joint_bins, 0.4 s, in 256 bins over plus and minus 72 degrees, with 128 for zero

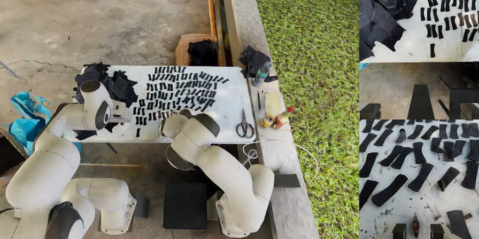R joints 64 48 -25 -123 60 189 45, 527 -69 27, 50 -10 -86, -21 -98 -1, 24. L joints 0 -38 -1 -159 1 120 44, 325 305 306, -2 1 -100, 0 -100 -1, 78. Camera -100 -32 1159, 47 2 -89, 2 -100 -1

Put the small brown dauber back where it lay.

128 129 129 129 128 129 128 82 128 128 128 128 128 128 128 254
